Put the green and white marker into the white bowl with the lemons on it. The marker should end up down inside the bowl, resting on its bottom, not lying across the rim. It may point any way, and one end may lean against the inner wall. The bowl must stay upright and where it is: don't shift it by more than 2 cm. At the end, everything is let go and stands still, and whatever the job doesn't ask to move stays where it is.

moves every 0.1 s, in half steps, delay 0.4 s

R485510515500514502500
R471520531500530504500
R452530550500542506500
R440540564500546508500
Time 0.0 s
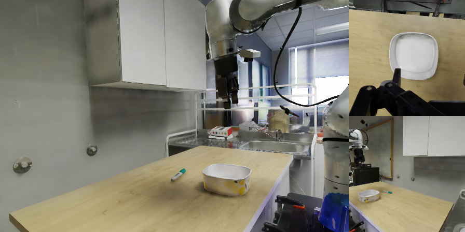C503 R552503428517598512448519417085e654436382

R444532554500538506500
R438532554500538506500
R434528554500540506500
R442520544500534506500
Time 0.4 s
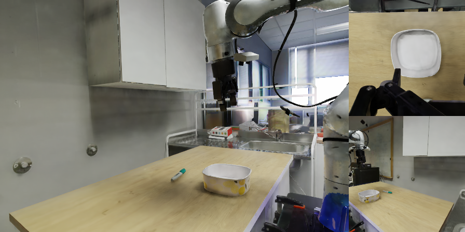C503 R549506433516598511438519424085e651435383

R438524550500536506500
R434528554500540506500
R442524546500534506500
R438528552500536506500
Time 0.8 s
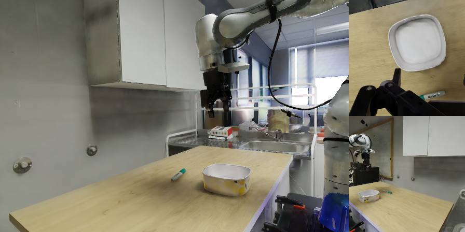C503 R542512441515599508424517437085e642432387

R434532556500540506500
R442526548500534506500
R440530554500536506500
R436534560502540506500
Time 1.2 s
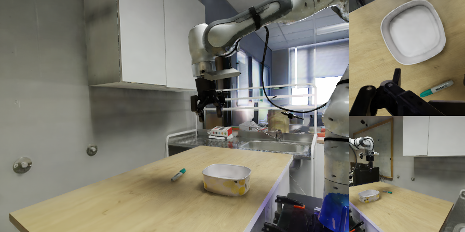C503 R536517448513599505414514451085e634430392

R444526550502534504500
R442532556502536504500
R438536560502538504500
R446530554504534504500
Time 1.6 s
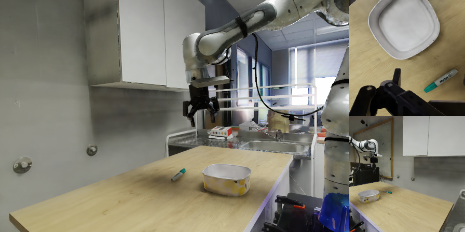C503 R529522454511599503406511467085e626429399

R444536558504536504500
R440542562504538504500
R448534552504532504500
R446540556502536504500
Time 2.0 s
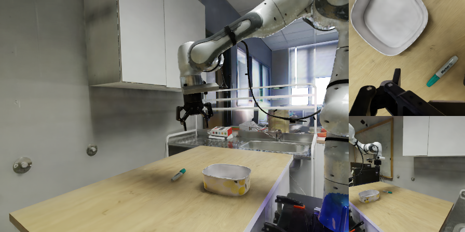C503 R522527461508600501402508484085e620430406

R442546558502538506500
R450538552502534504500
R452544552502534504500
R454544550502534504500
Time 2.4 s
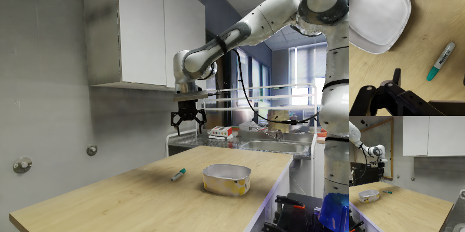C503 R516533468506600500400506501085e613431413

R456544548504532504500
R467532539504524504500
R473530533504520502500
R479526527504520502500
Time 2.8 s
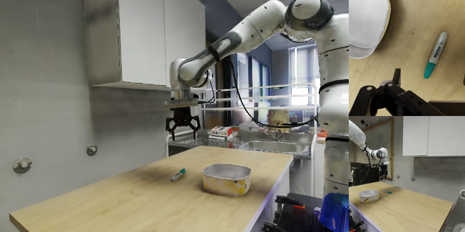C503 R510540473504600499402504518085e607434420

R483524523504518502500
R485522521504516502500
R485520519504514502500
R487518520504512502500
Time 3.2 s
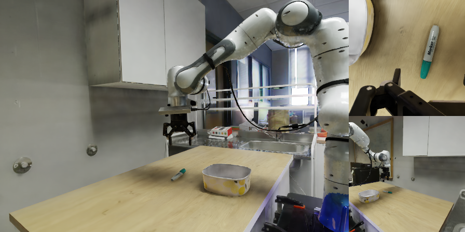C503 R506546477502600499405503530085e603436425

R487516518504512502500
R487516518504512502500
R489514516504510502500
R492508514504508500500
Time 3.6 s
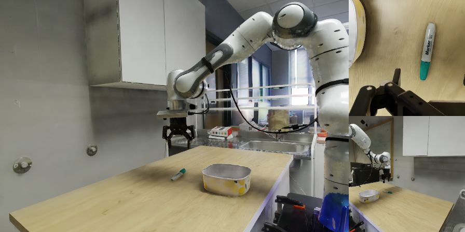C503 R505550479501600498407502537085e602438427

R492504514504504500500
R494500512
R492498512
R494498512
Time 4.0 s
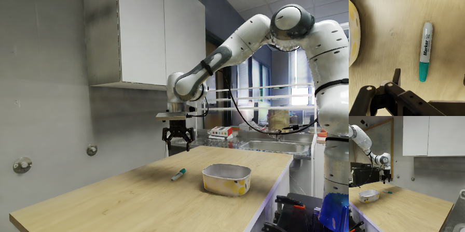C503 R504553480500600498409501541085e601438428

R494498512
R494498510
R494498506
R496500502
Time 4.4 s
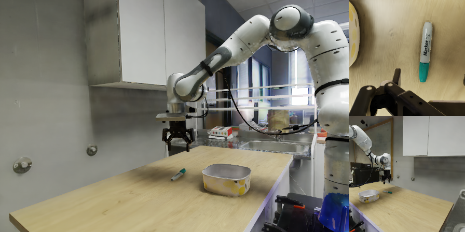C503 R504553480500600498409501541085e600439428

hold
hold
hold
hold
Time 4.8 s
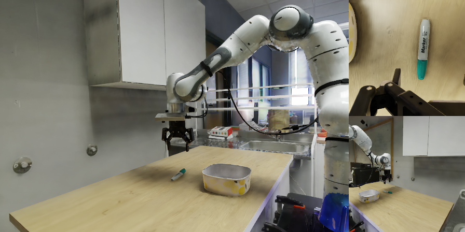C503 R503553481500600500409500542085e600439428

hold
R500530500
R500560502
R500586502
R504582500
R504578498498502500500
R504566498
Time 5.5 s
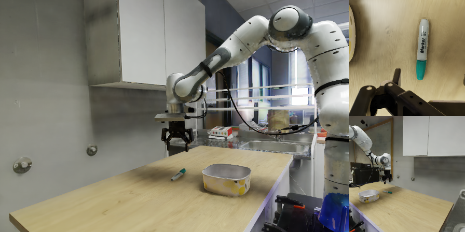C503 R503554481500600500409500542085e599439429

R506554496
R506546496
R506538494
R506530496
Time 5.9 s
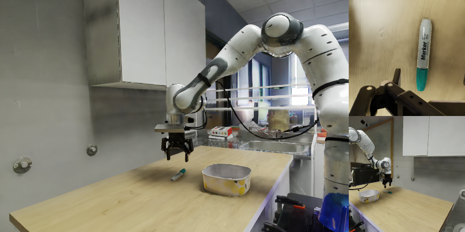C503 R502566482500600500409500542085e595443433

R508524496
R508520496
R508520496
R508516494
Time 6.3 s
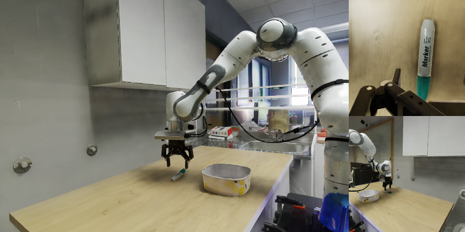C503 R502573482500600499410500543085e592445436

R508514494
R508514494
R508510496
R508506496
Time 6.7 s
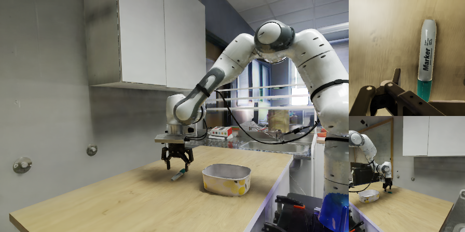C503 R502576482500600499410500543085e591447437

R508502496502502500460
R508500496502502500460
R508500494502502500460
R510500494500500500460
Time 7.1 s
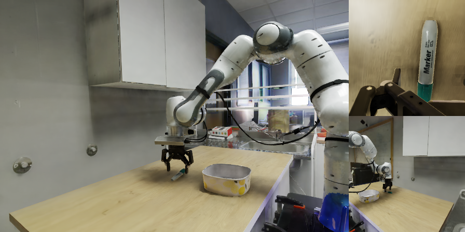C503 R502578482500600499410500543085e591447437

R508498496500500500460
R508494498500500500460
R506492498500500500460
R504492498500500500463
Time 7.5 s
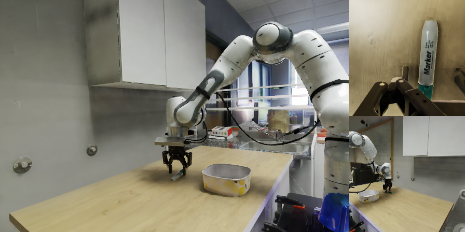C503 R502579482500600500410500543060e590447437

R504492498500500500471
R504494498500500500479
R502496500500500500480
R502500500500500500480
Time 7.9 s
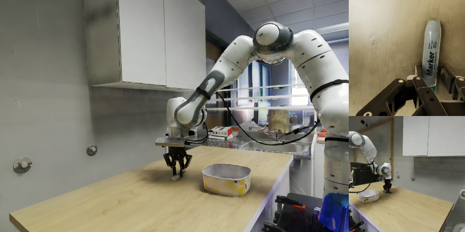C503 R502579482500600500410500543025e590447437

hold
hold
hold
hold
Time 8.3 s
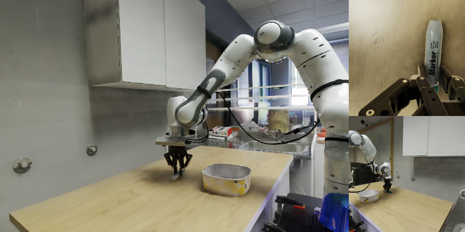C503 R503578482500600500410500543021e591446436

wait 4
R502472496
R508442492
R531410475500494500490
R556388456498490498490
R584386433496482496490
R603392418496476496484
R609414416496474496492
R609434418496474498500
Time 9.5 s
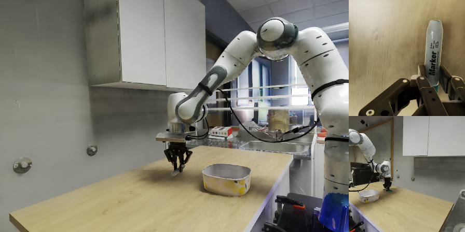C503 R503572482499600502410498543019e594444433

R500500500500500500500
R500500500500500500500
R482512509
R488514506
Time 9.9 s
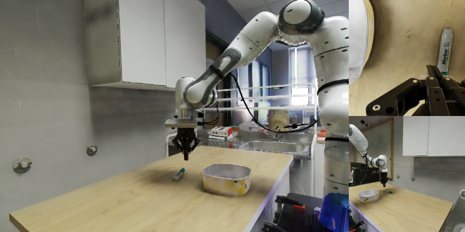C503 R514558474499600502406498534000e605435422

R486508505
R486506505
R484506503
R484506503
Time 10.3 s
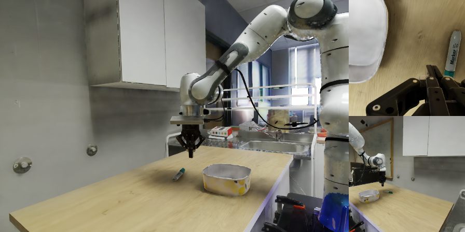C503 R517555472499600503406498533000e609433418

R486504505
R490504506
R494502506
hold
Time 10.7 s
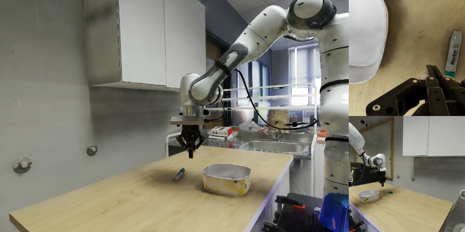C503 R517556472499600503406498533000e609433418

hold
hold
R504498498
R504498498
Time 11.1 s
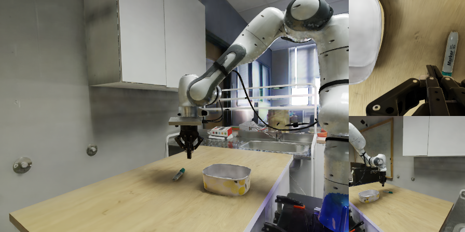C503 R515556472499600502405498533000e608434420

R483502517500500498540
R461504539498502498540
R442508554496504498540
R442538556494506496540
R448566552494506496540
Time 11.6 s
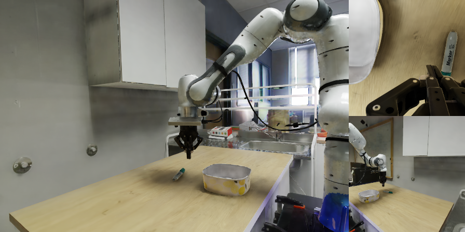C503 R515557473499600502405498532001e607434421

R458580543494506494540
R471584527496504494540
R479574517498504496540
R484560509500504500532
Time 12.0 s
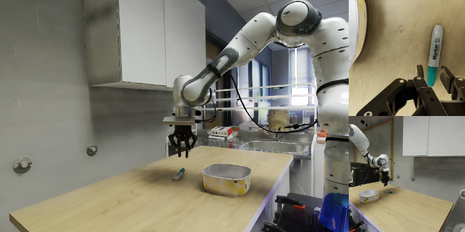C503 R508557479498600502405497533032e603437426

R488546506502502500523
R492536504502502500515
R492528504502502500507
R492524504
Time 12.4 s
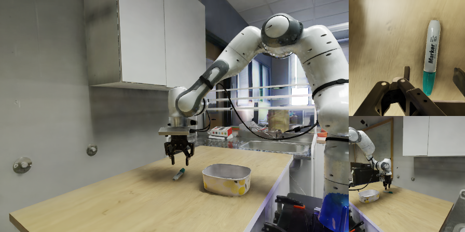C503 R505569483501600499406501534066e596443434

R492524506
R494522504
R494522504
R494520504
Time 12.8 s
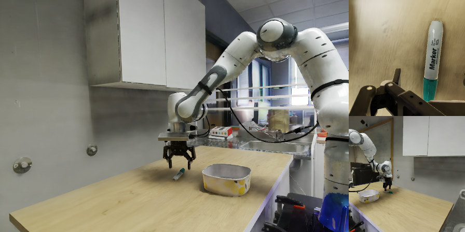C503 R505574483501600499406502534085e593445437

R494514504
R494510504
R494506504
R496504504
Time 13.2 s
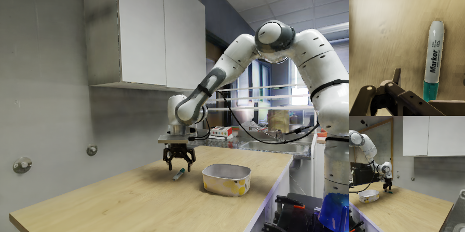C503 R504577483501600498406502534085e592446438

R496504502504502500460
R498502500502502500460
R500502500502500500460
R502500500500500500460
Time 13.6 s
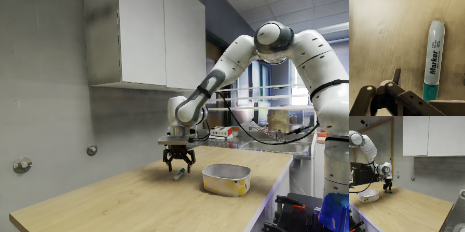C503 R504578483501600499406501534085e592447438

R502500502500500500460
R502500500500500500460
R502500500500500500460
R500500498500500500463
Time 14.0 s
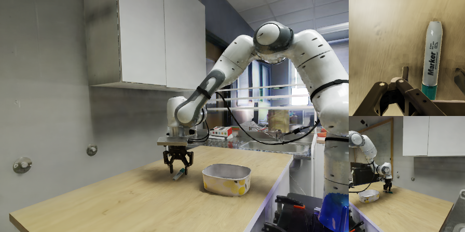C503 R503578483501600500406501535060e591447437

R500500498500500500472
R500500498500500500480
R500500498500500500480
R500500498500500500480
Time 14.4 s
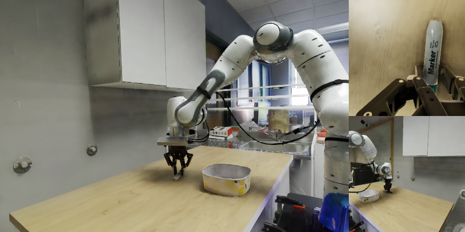C503 R504578483501600500406501535025e591447437

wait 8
R506470494
R512442490
R535408475500496500490
R560380456498492500490
R590376433496486498490
R584404439494488498490
R599414432496484498490
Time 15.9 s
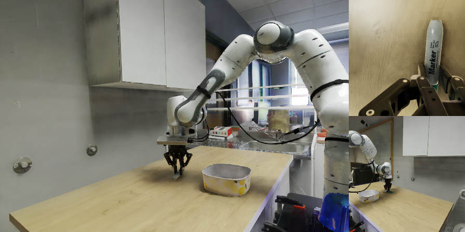C503 R503576483500600501406500535021e592446436

R601434432494484498490
R605442428494482498490
R603446430494482498490
R603450428496482498490
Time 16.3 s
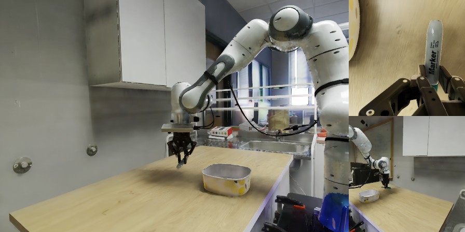C503 R509562478500600502405499531021e601438427

R603454428496482500490
R603458426496482500490
R603466424496482500490
R601472424496482500490
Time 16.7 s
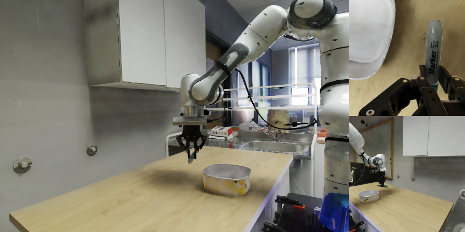C503 R520556470500600502403500524021e611432416

R595478425496484500490
R576482439496486500490
R566490446496488502490
R556498452494488502490
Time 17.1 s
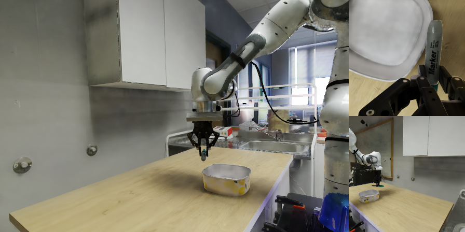C503 R531552462501600502401500516021e621430405

R548502458494490502490
R541502461494490502490
R533500467494492502490
R527498471494492504490
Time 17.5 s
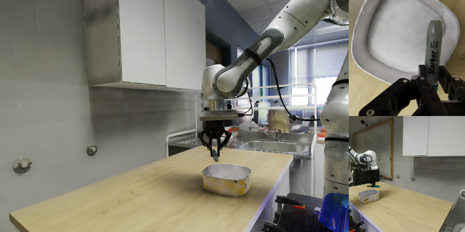C503 R541551455501600503401501511021e630430396

R525498475494494504490
R523498477494494504490
R521498477494494504490
R519498479496494506490
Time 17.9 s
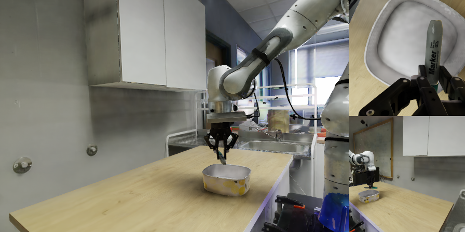C503 R546553451502600503400502508021e634430392

R513496480496494506490
R509492484496496506490
R504492488496496506490
R502492490496496506490
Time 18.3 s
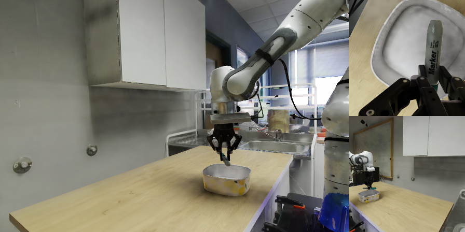C503 R549554449503600502400503506021e636430391

R500492490494496506490
R500494490494496506490
R502494492496498504490
R502494494
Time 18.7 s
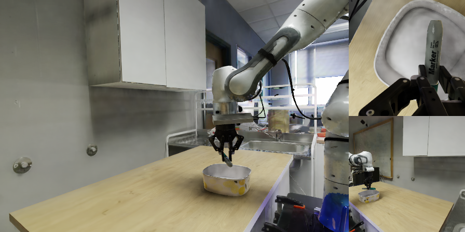C503 R550554448503600503400503505021e637431390

R502496496
hold
hold
hold
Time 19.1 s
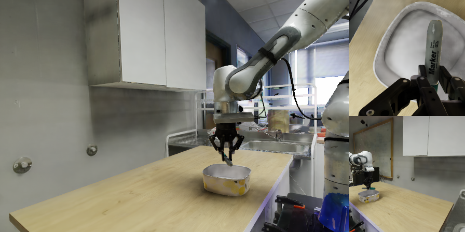C503 R550553447501600501400501504021e638431389

hold
hold
R500532502
R500560504
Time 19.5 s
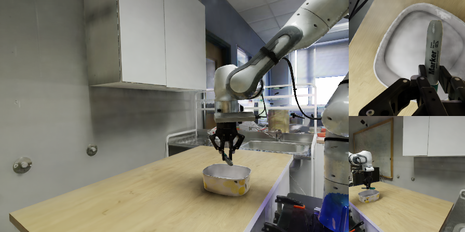C503 R550553447500600501400500504021e639431389

R496582506
R492600508
R488610510
R488590508
R488576510
R488562512
R490546514
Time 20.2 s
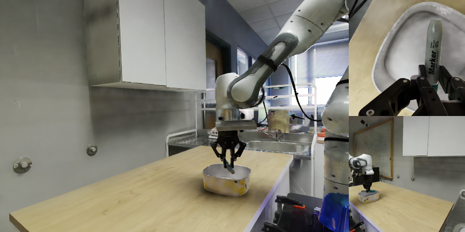C503 R551562446500600500400500504021e634430393

R490536514
R492526512
R492518512
R492512512506500500520
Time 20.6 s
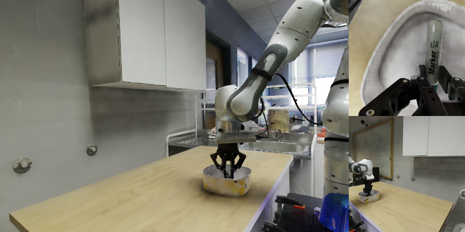C503 R551572446500600498400501504021e626429400

R492510512506500500520
R492508512506500500520
R494508508504502500513
R494508504502502500505
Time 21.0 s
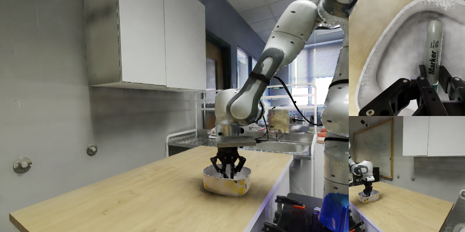C503 R551575446501600498400501504021e623429402

R496504502
R496502502
hold
R496498502
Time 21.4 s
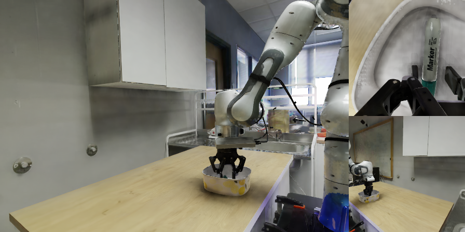C503 R550576447500600500400500504041e622429403

hold
hold
hold
R502464498500500500512
